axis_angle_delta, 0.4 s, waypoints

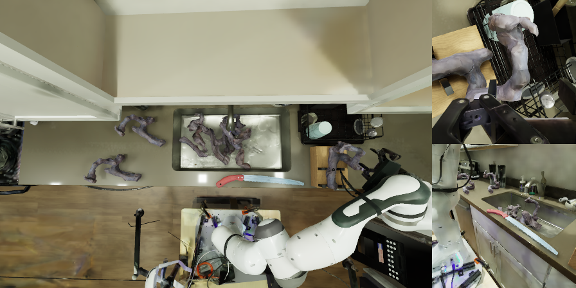R 472 -539 310, 53 10 -84, 82 -29 49, 71. Camera 420 54 1150, 9 6 -99, 5 -100 -6

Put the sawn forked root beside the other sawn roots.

position: 3.6 0.8 -5.6; rotation: 0.55 -0.56 0.62 0.8; gripper: 7.0
